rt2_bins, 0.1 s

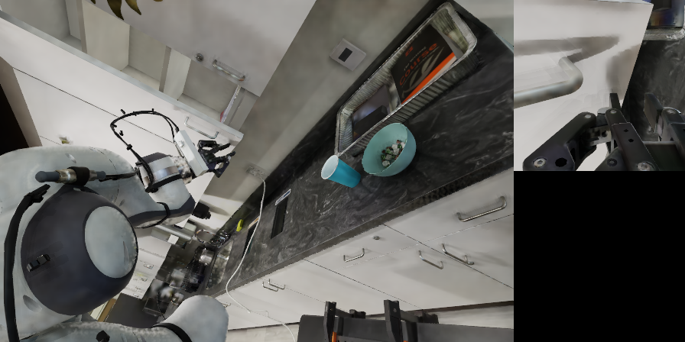R 580 135 470, 80 -3 -59, -59 4 -80, 30. Camera 70 -543 529, 57 80 -20, 25 -40 -88

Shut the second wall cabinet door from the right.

0 138 125 128 128 128 131 167
